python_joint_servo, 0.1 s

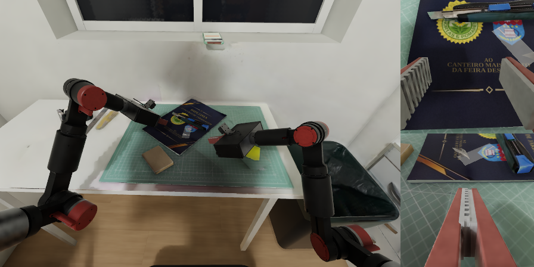R joints 138 -95 -98 -92 37 90 -21, 540 -47 62, 51 66 -55, 77 -64 -6, 0. L joints -132 -99 112 -99 -20 96 4, 640 154 78, 52 -48 -71, -65 -76 3, 52. Torso joints 411. Base. Head 0 42. Camera 105 0 487, 74 -1 -67, 0 -100 1
right.servo_j([2.403, -1.653, -1.711, -1.603, 0.649, 1.573, -0.367])
right.gripper.move(0.000)
left.servo_j([-2.312, -1.735, 1.960, -1.726, -0.346, 1.676, 0.065])
left.gripper.move(0.052)
torso.move(0.411)
base.move(0.000, 0.000, 0.000)
head.move(0.000, 0.734)

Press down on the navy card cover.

left.servo_j([-2.321, -1.751, 2.037, -1.705, -0.309, 1.692, -0.062])
head.move(0.000, 0.732)
